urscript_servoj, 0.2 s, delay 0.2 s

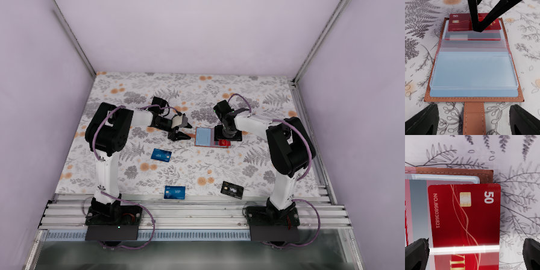R joints 30 110 69 -38 9 29, 346 -144 27, 24 -5 -97, -2 -100 4, 76. L joints -18 125 70 -9 60 60, 365 33 37, -6 -89 -45, -100 6 1, 58. Camera -110 4 850, 49 -4 -87, 0 -100 4
servoj([0.5152, 1.9195, 1.2061, -0.6646, 0.1525, 0.4985]) # right
rq_move(48) # right
servoj([-0.3202, 2.1835, 1.2237, -0.1635, 1.0450, 1.0550]) # left
rq_move(96) # left

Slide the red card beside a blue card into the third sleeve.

servoj([0.4387, 1.7619, 1.0505, -0.4790, -0.0212, 0.1416]) # right
rq_move(0) # right
